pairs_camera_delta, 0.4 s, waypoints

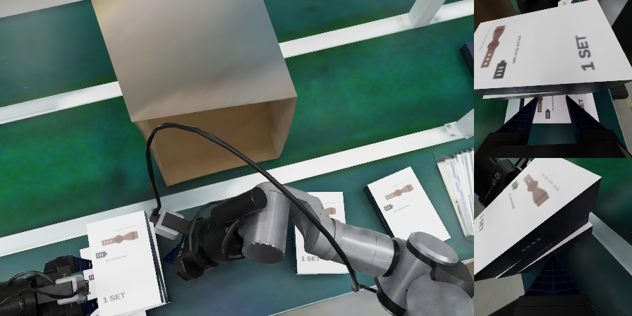R -142 203 888, -73 34 60, 19 -74 65, 0. L -265 244 876, 66 -4 75, 24 96 -16, 60. Camera 984, 0 -30 -95

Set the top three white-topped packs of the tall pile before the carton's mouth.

R: position x=+43 y=-28 z=+10 rotation rx=+2.7 ry=-1.3 rz=+0.8 | L: position x=+60 y=-29 z=+12 rotation rx=+0.2 ry=+1.2 rz=-0.2 grip=+1
